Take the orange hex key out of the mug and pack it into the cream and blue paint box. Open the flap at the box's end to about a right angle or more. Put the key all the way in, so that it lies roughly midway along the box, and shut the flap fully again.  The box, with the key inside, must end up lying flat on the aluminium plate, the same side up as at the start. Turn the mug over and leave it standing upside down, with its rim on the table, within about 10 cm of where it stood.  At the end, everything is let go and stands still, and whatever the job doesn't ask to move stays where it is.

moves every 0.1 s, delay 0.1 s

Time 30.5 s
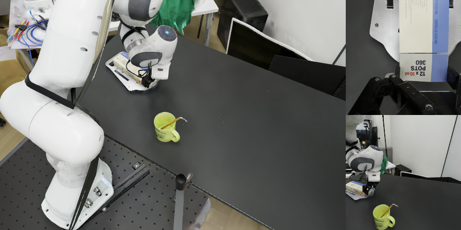C556 R479741458482597518568499574071e466583393

R501492490488502489490
R501492489488502490490
R501492489488502489490
R501493490488501489490
R501493490487501488490
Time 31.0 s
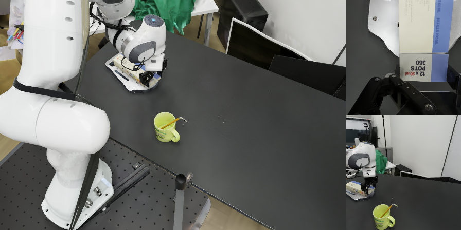C556 R479739458495600507568498574071e451581398

R501493491486501488490
R502494493485502486490
R504496494484502485490
R506499496482501482490
R507501496481501479490
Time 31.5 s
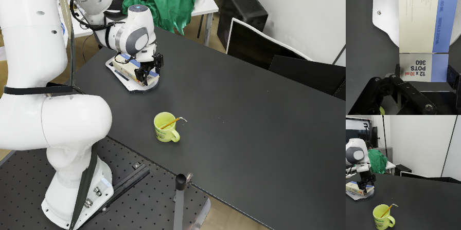C556 R478735455511599489568501573071e431582400

R508502497481501478490
R509503499481500478490
R510503500485500482490
R512503500488500485490
R514503499492501489490
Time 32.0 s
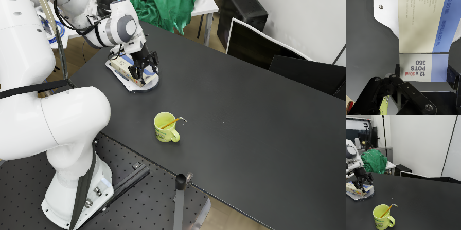C556 R477734455530591471568501574071e416590402

R514502498495501492490
R512501498497501495490
R510500497497501496490
R508500496497501497490
R507500496497501497490
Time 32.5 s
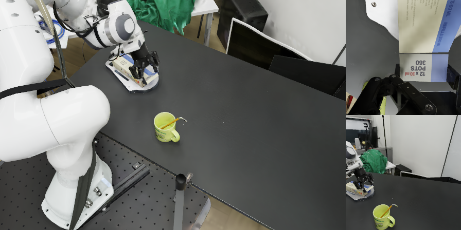C556 R479734456534588468568500573071e414593403

R506501497498500497490
R504502498
R502502499
hold
hold
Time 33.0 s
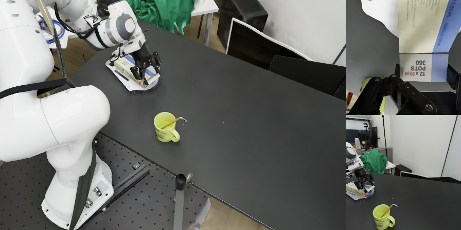C556 R480735455536587466568500573071e414595403

hold
hold
R499500500500500500517
R499499500500500500517
R499500500500500500517
R500500500500500500510
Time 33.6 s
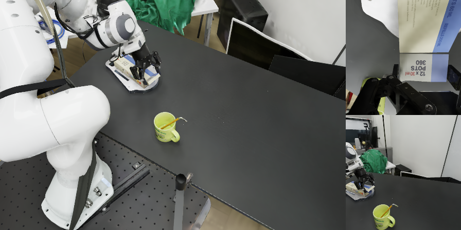C556 R480735455536587466568500573086e413595403

hold
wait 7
R501487498
R502474496
R506450489501499502500
R507431482502499505500
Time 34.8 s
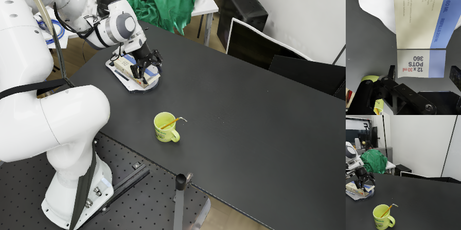C556 R483731455538586466568498573087e415591401

R516434458505495516491
R523445437508491526491
R530464423511487533486
R533478419514486536492
R529485425516486536487
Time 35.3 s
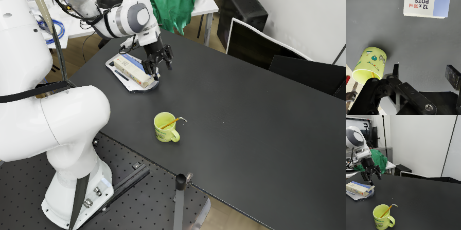C556 R495715440526592470562508578073e424574392

R523487435518487535493
R522486444519487532488
R523485449519487530493
R524486452518487528489
R523487454516487527495
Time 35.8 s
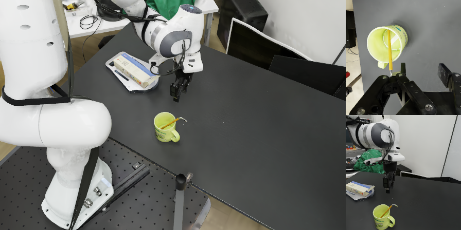C556 R510712410485598486544519588055e453561377

R521488463515489523492
R519490473513491519500
R515493484511493514495
R512496491509494511500
R507500500507496507500
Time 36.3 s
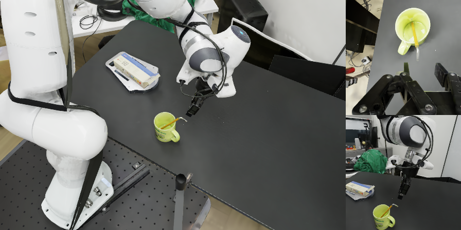C556 R518708396464593494531518593045e464560370

R504503505505497504500
R502504508504498502500
R501503509504499501500
R501502508504500501500
R502501507504500501500
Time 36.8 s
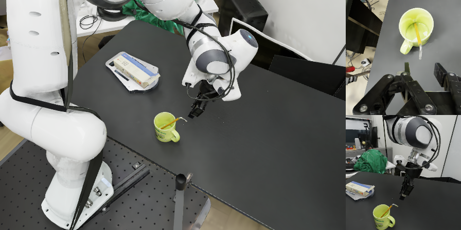C556 R518708395460592494527517595044e467561370

R502501505503500501500
R502500502
hold
hold
hold
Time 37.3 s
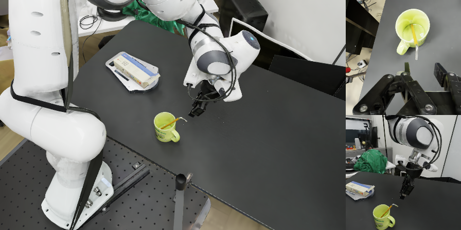C556 R519708396459591497527515595044e468562370

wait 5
R494511500500499500494
R488521499501499500494
R483530499501498499489
R482537497501498498493
R485536495500498497491
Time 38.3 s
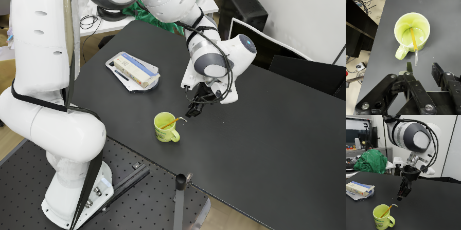C556 R515714397458591498526515596032e469564373

R488533495500498497500
R493526495
R496521496
R499514496
R501508497501500497500
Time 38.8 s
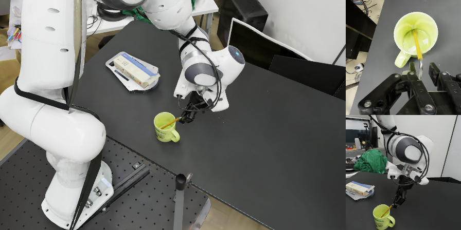C556 R510723396458590496524515596028e470568377

R502504497501500497500
R503502497501500497500
R503501497501500497500
R503501498501500497500
R501501498
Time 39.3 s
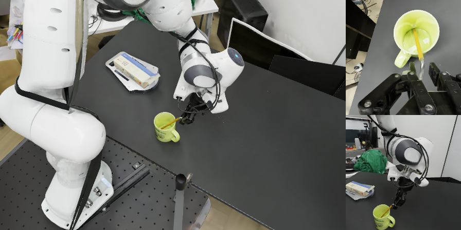C556 R511724396459591497524515596028e471569377

hold
hold
R499498500
R500497501
R500497501
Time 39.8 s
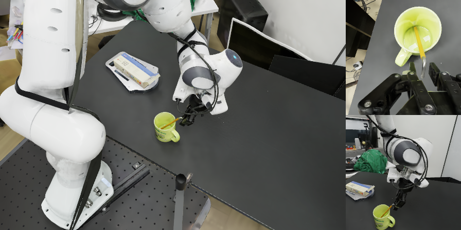C556 R511725396460592497524514596028e471568377

R500497501
R499498500
hold
hold
hold
hold
